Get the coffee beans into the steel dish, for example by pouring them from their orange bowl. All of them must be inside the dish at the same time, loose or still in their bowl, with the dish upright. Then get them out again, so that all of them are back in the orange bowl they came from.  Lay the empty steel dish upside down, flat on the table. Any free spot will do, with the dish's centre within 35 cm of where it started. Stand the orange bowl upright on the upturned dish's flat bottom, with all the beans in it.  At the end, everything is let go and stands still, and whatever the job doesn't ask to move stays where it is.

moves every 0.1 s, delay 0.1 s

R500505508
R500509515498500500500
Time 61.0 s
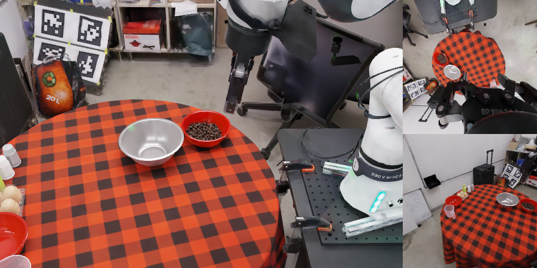C541 R516615402486598511481508402087e642552428

R499517528497500500495
R498522538495500500495
R499525544495499501495
R501519535496499502500
R502518534496499502500
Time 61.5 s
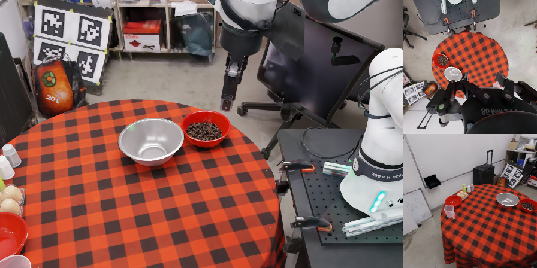C541 R515621412489599507480505402082e641552429

R503518535496499502500
R503521540495499502500
R502518535495499503500
R502519535495499503493
R502520536495499503493
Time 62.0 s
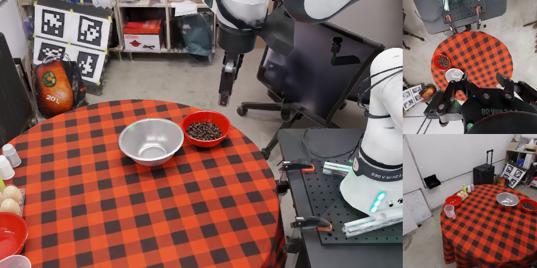C541 R515629425489599503480500402081e642552431

R503522539495499502495
R503518533495500502500
R501519534495500502500
R500520535495499502500
R499523538495499502500
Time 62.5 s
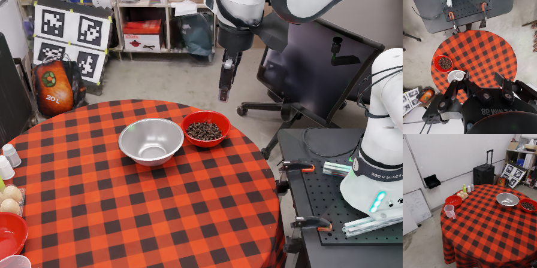C541 R516636438489599498479495402075e642552432

R498520532495499502500
R497522533495499501493
R497523535495499501493
R497525539494500501495
R497521533495500502500
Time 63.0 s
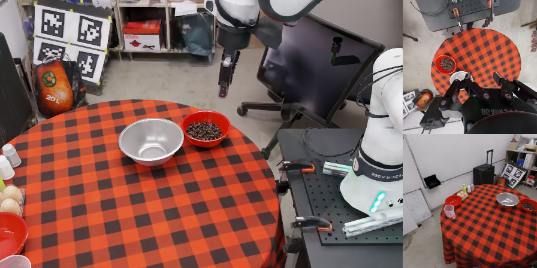C541 R516644451489599492479490403068e638551434

R497522534495500502500
R496522535495500502500
R496524538495500501500
R496520533496500501500
R495521535496499501492
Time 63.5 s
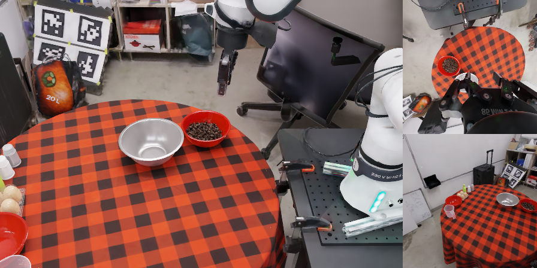C541 R516652464489599487478485404068e631549437

R493520537495499501492
R493522542495500501495
R493518537496500501500
R492520539496500501500
R492521540496500501500
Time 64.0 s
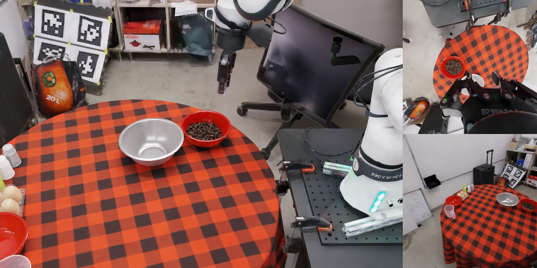C541 R516661476490598481478479405061e622548440

R492524544496500501500
R493521538497500501500
R492522539497500501493
R492523541497499501493
R492525545496499501495
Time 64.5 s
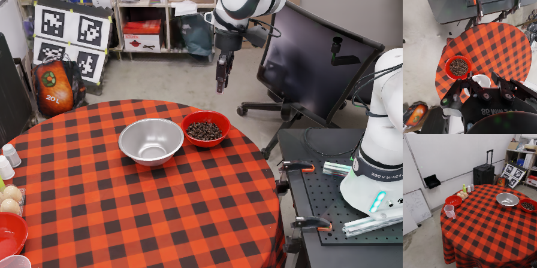C541 R516669488489596475477474406056e609548444

R493522539497499500500
R494523539497500499500
R494524538496499499500
R495525541494499499500
R496521535495499500500
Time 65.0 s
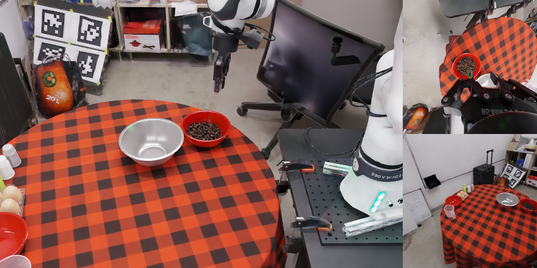C541 R514678502489595472476470407053e594552448

R496523537495499500493
R495525536494499500493
R495527538493499500495
R495523533494499500500
R494525531495499500500
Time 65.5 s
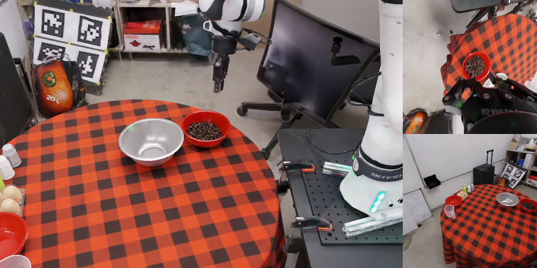C541 R515687514489594467476466409046e580558454

R492524526495498500500
R491523523495498500500
R492520521495499501500
R492517518495499501500
R493512515495499502500
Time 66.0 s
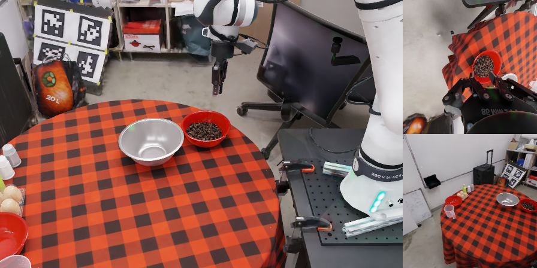C541 R514696523491593464475463411046e570566461

R493509510496499502495
R494508507496499502495
R494507504497499502495
R494507503497499502500
R494507503497499502500
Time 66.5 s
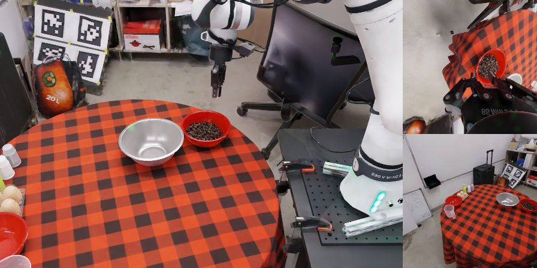C541 R514701526491592462475461411041e566571464

R495506503496500502500
R495503503497500502500
R496500502497500502500
R496498501497499503500
R496497501497499503500
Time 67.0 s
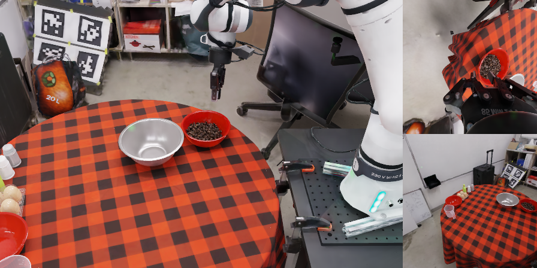C541 R513704527491592461475461412041e565573466

R496497501497499503500
R497497501
R498499501
hold
hold
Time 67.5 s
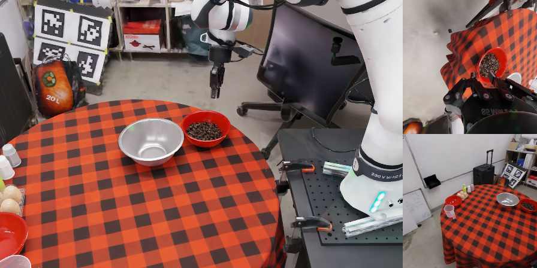C541 R512703527489591459476458413041e565574467

hold
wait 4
R499510496
R497521492
R496534487
R496543485
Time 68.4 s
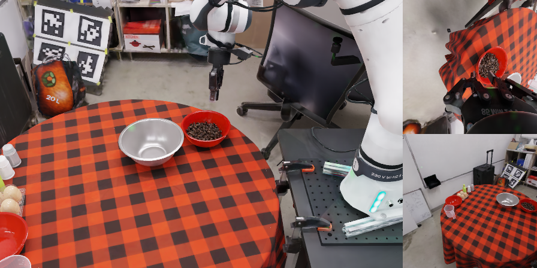C541 R511705525489590457477456413041e564575467

R497540489503501499460
R499532493503501499460
R501518498503501500461
R502508501503501501470
R501502504503501501479
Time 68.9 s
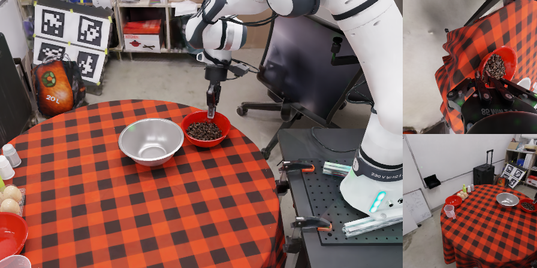C541 R510717521491590456476456414016e560580469

R501500503503501501488
R501500503503500501492
R501500502503500501492
R502494502503500501492
R504487502
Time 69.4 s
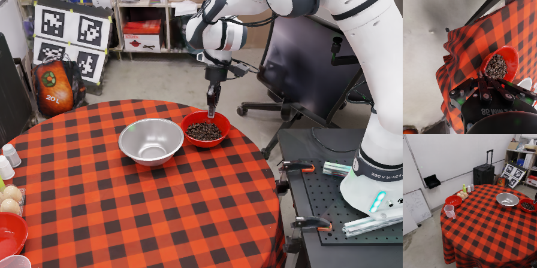C541 R510717521490590458476456413007e560580469

R507469502
R510451501
R510432499
R509419494
R497429483498501498493
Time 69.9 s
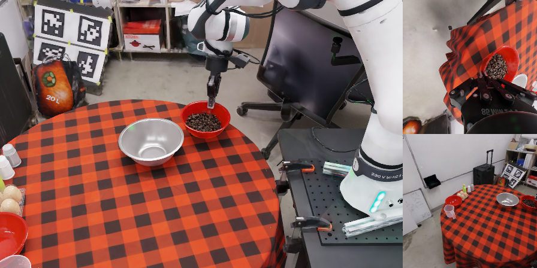C541 R509707525488591461478459411007e564575467

R485444474497501497493
R477461468497501496493
R472480466498501495493
R468491467498500494493
R465497470498500495493
